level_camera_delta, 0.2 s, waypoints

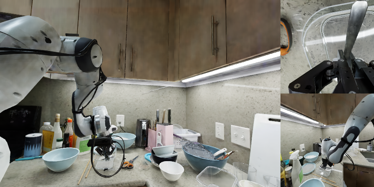R -197 374 802, 15 97 20, -99 13 8, 10. Camera 405, 0 -6 100, 100 -4 0

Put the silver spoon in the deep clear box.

R500499499500500500491
